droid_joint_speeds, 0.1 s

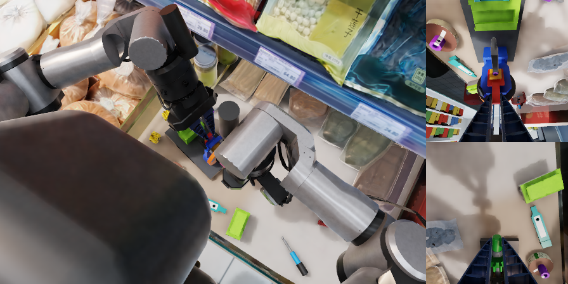R joints -66 -42 67 -110 -64 91 95, 312 -67 106, 4 -2 -100, -97 23 -5, 14. L joints -43 39 -30 -101 78 88 -35, 339 44 147, -11 -49 -86, 97 -23 0, 11. Camera 112 -112 886, 28 18 -94, 54 -84 0

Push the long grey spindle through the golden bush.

[-0.05, 0.14, 0.00, 0.11, 0.02, -0.02, 0.01, 1.00, 0.00, 0.00, 0.00, 0.00, 0.00, 0.00, 0.00, 1.00]
